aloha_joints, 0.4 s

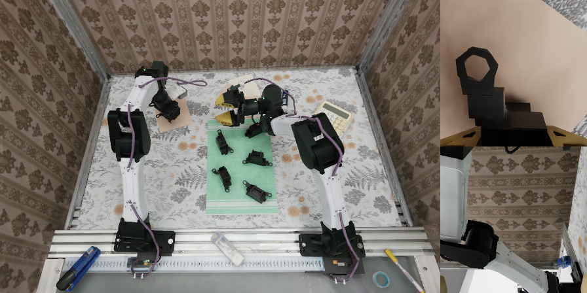R joints 25 133 83 64 -75 105, 405 60 182, -17 98 6, -5 6 -100, 78. L joints -3 137 121 -68 6 35, 493 266 41, 10 -10 -99, -63 -78 1, 31. Camera -146 -2 943, 47 6 -88, 3 -100 -5
[-0.046, 2.389, 2.120, -1.194, 0.104, 0.618, 0.32, 0.429, 2.325, 1.451, 1.120, -1.302, 1.841, 0.82]

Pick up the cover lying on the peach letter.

[-0.006, 2.300, 2.107, -1.202, 0.229, 0.685, 0.00, 0.429, 2.325, 1.451, 1.120, -1.302, 1.841, 0.83]
